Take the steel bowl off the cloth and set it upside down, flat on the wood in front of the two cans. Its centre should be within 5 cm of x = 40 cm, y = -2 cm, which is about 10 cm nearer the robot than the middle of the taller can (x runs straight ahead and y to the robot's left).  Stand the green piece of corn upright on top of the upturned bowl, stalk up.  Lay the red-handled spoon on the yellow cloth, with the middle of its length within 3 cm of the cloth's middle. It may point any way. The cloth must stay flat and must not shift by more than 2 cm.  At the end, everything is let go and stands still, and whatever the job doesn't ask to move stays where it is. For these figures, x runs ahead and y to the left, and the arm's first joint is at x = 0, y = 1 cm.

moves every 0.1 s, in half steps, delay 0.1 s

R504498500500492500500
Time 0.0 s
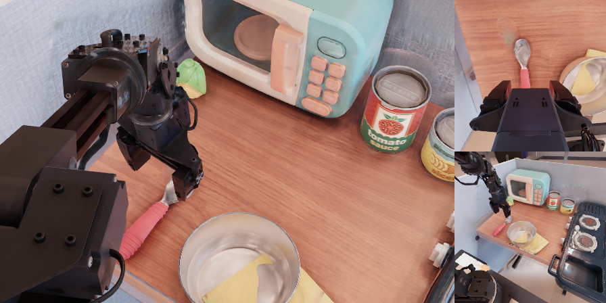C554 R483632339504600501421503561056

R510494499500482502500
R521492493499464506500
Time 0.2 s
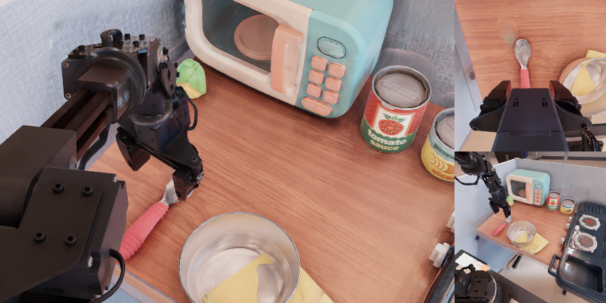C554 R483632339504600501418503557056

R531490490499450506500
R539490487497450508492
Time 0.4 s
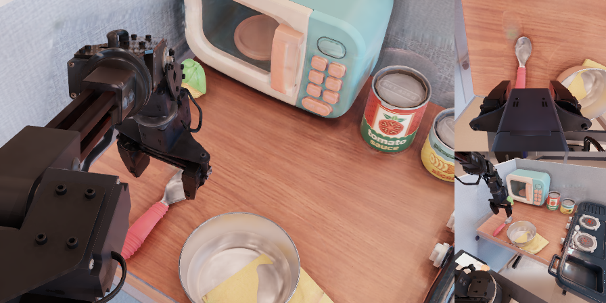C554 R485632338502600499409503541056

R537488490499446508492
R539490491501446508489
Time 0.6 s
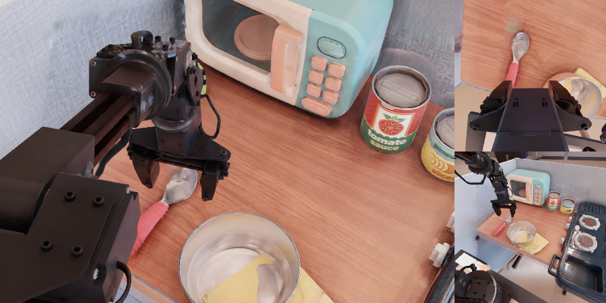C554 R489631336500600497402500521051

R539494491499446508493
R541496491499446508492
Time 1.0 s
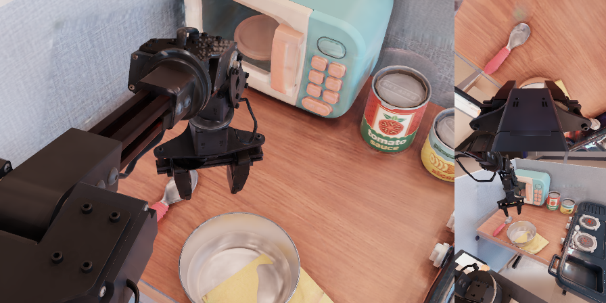C554 R496630334496600495403495476040

R539506489497444508500
R539508489497444508500
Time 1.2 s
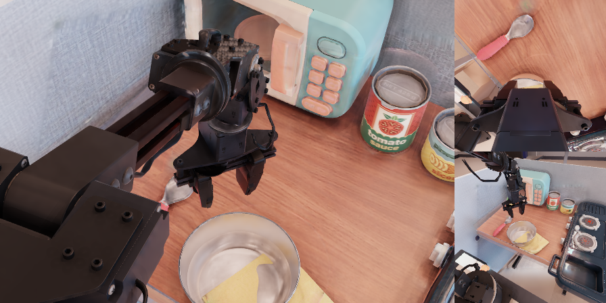C554 R499630333495600493411492455037

R539510491499444508500
R537514490497448508500
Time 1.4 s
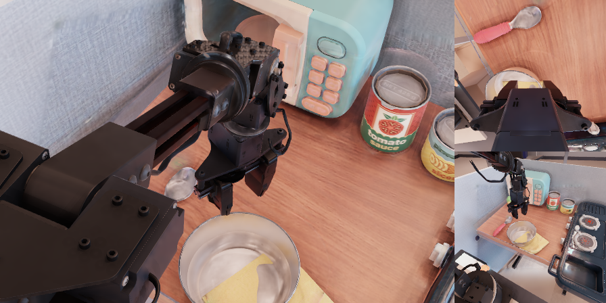C554 R503631332493599490423489437037

R537514490499450506500
R527510493498462504500
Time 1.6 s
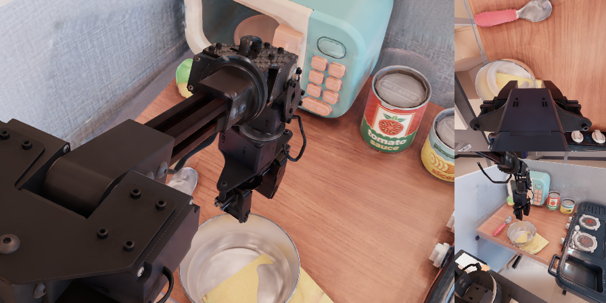C554 R506633332492599488438486423037

R521506493498478502500
R514502498500488500500
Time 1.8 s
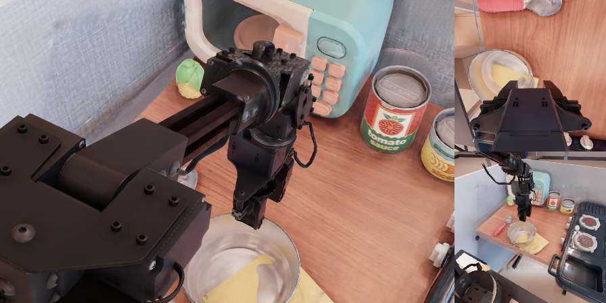C554 R508634331492599487448484416037

R508500499
R506498499
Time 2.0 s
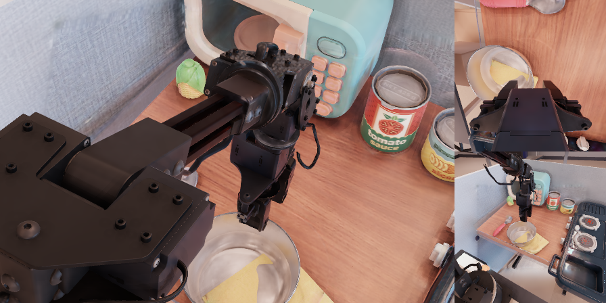C554 R508634331492599486450484415037

R506498499
R508498501
R506498501
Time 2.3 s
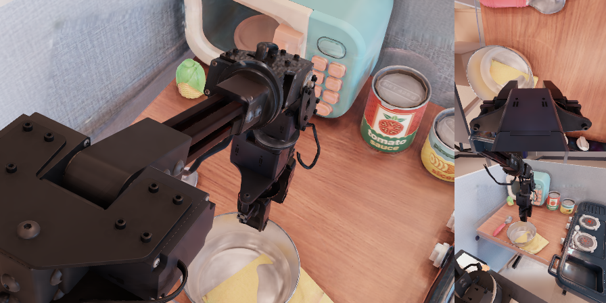C554 R508634331492599486450484415037

R506498501
hold
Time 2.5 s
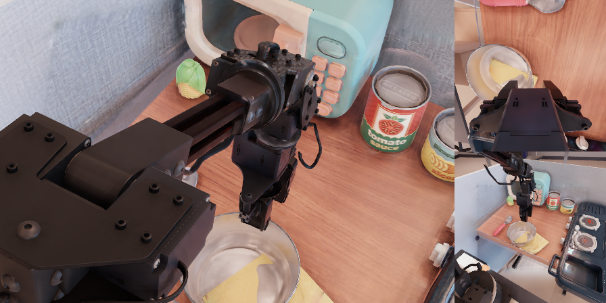C554 R509634331492599486451484415037

hold
hold
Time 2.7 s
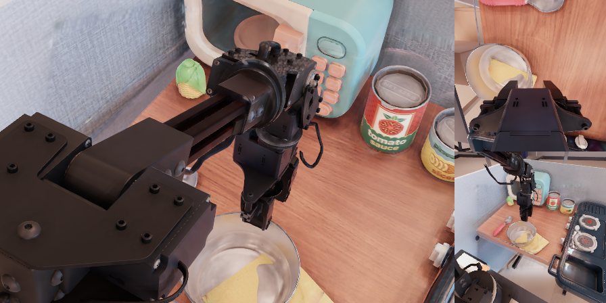C554 R509634331493599487451485414037

hold
R500516496
R497534494
R495552491
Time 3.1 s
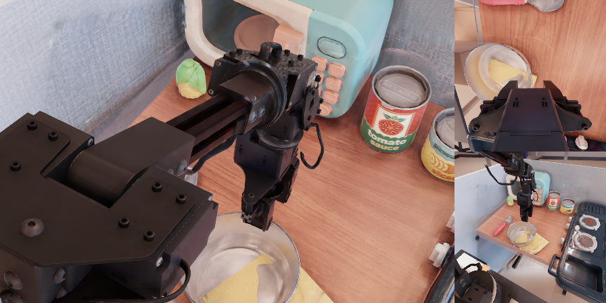C554 R509635331493599487451485414037

R492564485
R492548487
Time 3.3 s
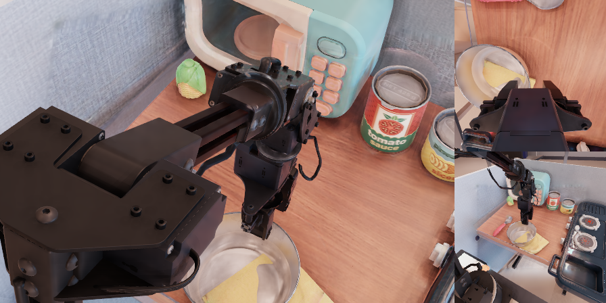C554 R509640331493599487451486414037

R493528491
R498512496500502500463
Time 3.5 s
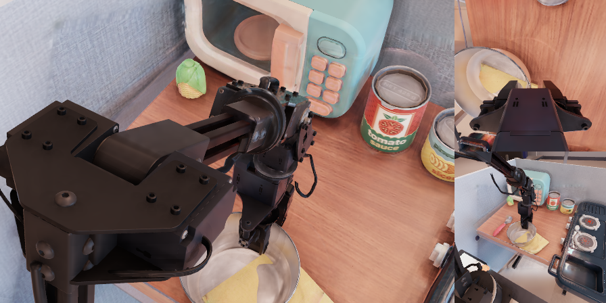C554 R509644330493599486451484414037

R498506496498502502463
R498504496498502502477
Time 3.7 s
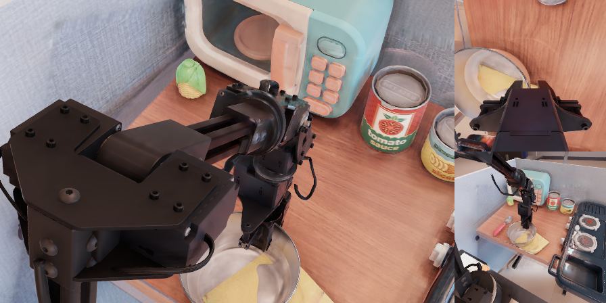C554 R509645329493599486451484415015

R498502498500500500493
R498504498500500500493
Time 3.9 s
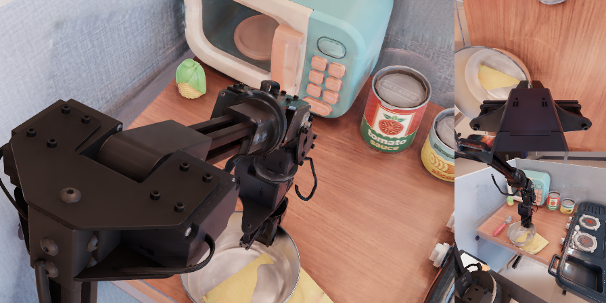C554 R509645329493599486450484415007

R496504498500500500493
R498502498
hold
R498502498
hold
R498494500
R498490498
R502466504507500495493
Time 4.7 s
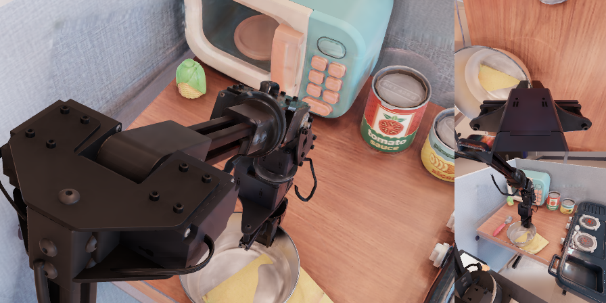C554 R509645329493599486450484415007

R507448507517502490493
R516438518536502480493
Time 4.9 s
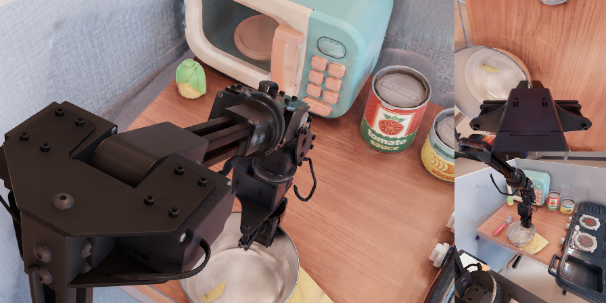C554 R509643329494599488450487414007

R523440522547504472493
R524446519549506470493
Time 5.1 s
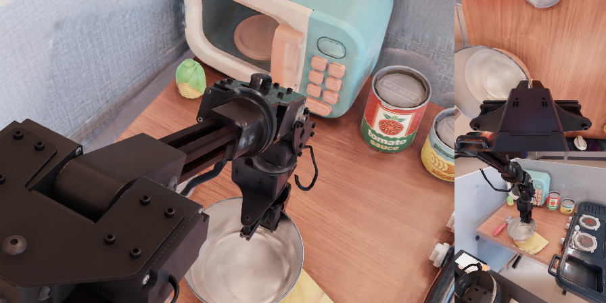C554 R510637331502600502449502414007

R524448517549504470493
R526454517549504470493
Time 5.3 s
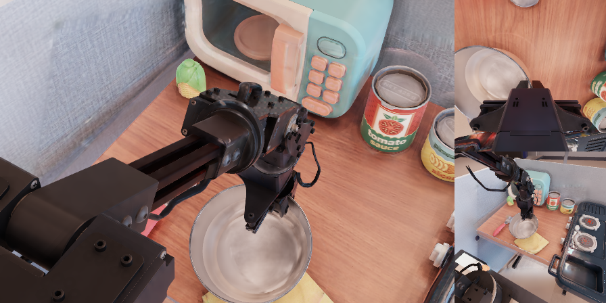C554 R512633333512597519450523417007

R524456517549506470493
R524462515549504468493
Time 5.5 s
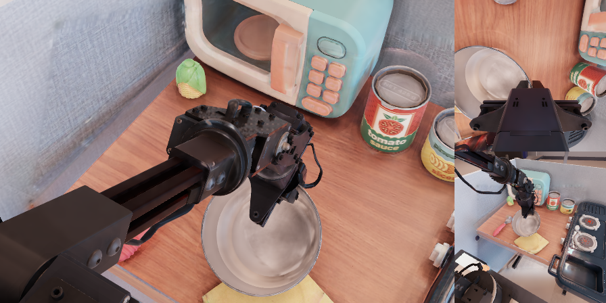C554 R515629335523591536452542423007

R524464517549504468493
R524472515547504470493
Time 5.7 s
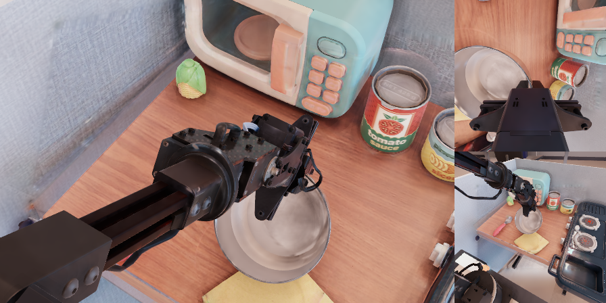C554 R517626337533579551458561433007

R526476515547504468493
R526478513547504470493
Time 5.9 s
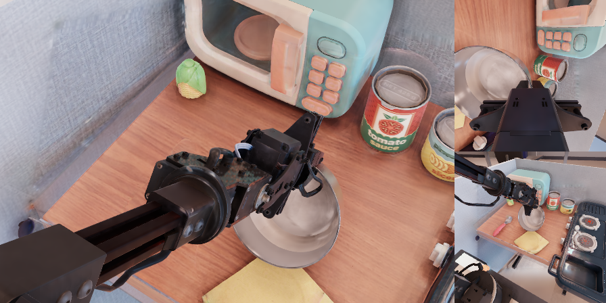C554 R520623339543564564466577446007

R525482511545504471493
R523488511543504471493
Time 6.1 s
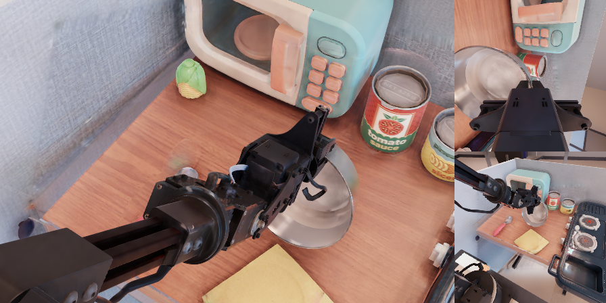C554 R522620341550545574476589462007

R526488513543506469493
R526494513543506471493
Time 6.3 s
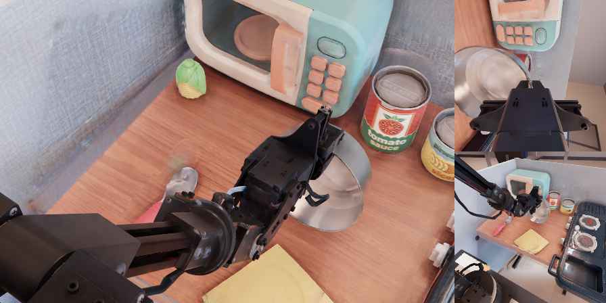C554 R524618342554526580486597478007

R527500511543506471493
R529514511543506469493
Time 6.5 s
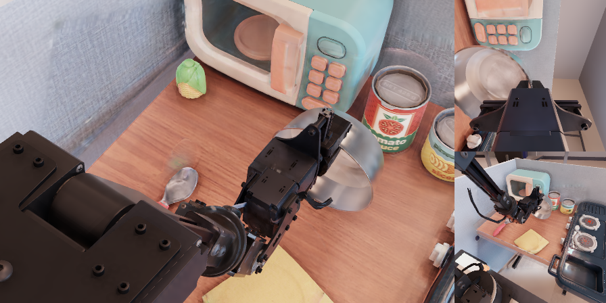C554 R526617343557506582497600495007

R532524512543506469493
R523540509524504483493
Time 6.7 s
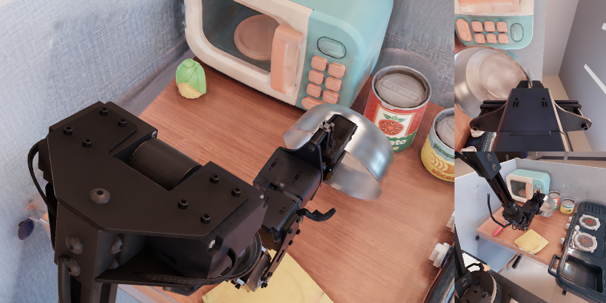C554 R528618344557486581508599511007

R515548504507504495493
R508530501
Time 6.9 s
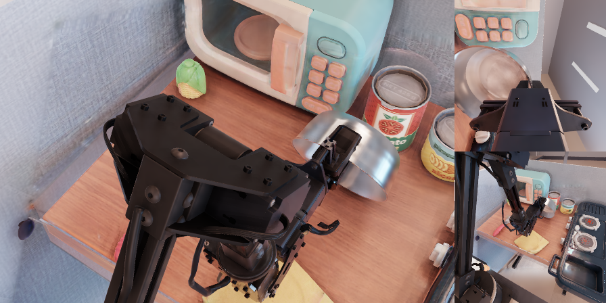C554 R529623345557479579512598517007

R508510503
R508506501
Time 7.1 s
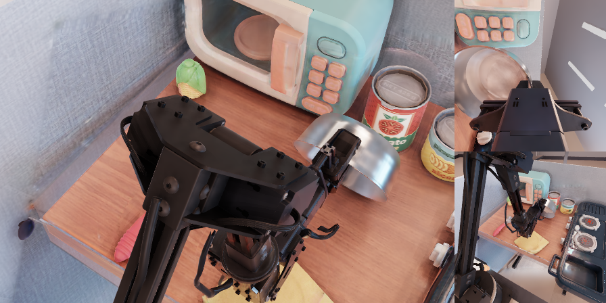C554 R530624345557476579514597520007

R506504501
R506502501
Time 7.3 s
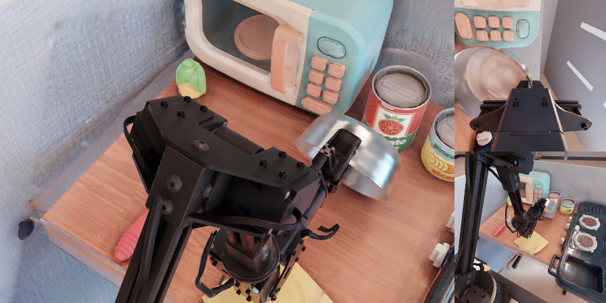C554 R530624345557475579515597520007

R508502501
R506502501
R506502501
R506502501
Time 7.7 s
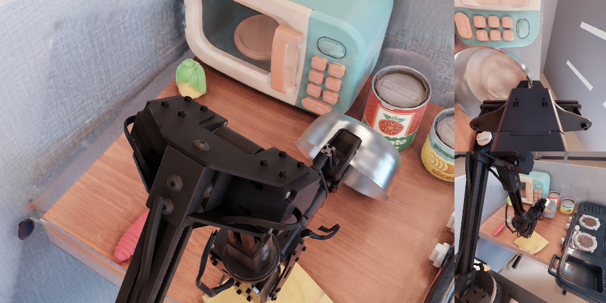C554 R530624345557475578515597520007

hold
hold
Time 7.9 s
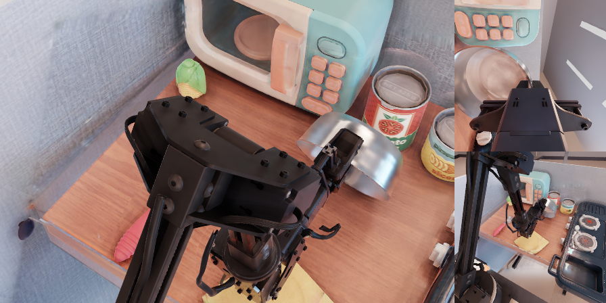C554 R530624345557475578515597520007

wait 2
R497512494496500504509
R493522491493500507500
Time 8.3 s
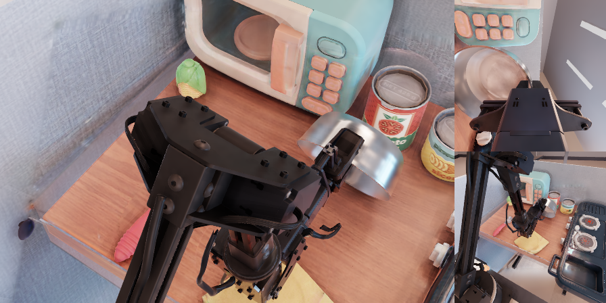C554 R530624345557475578515597520007

R490522485491500505500
R486526482489500507500
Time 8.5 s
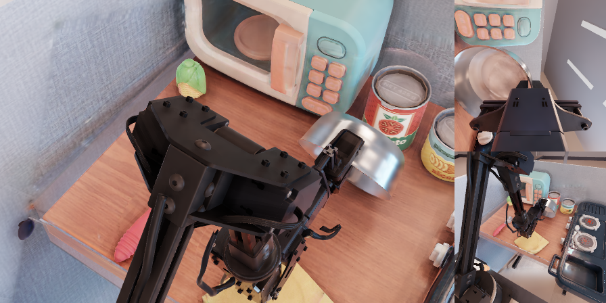C554 R530625345558475578515597520007

R482528480489498509500
R481534478485498512500
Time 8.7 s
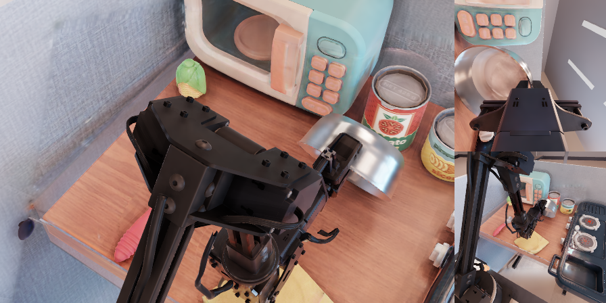C554 R530625344558476578514597519008

R484538480483500512509
R486542482480500514500
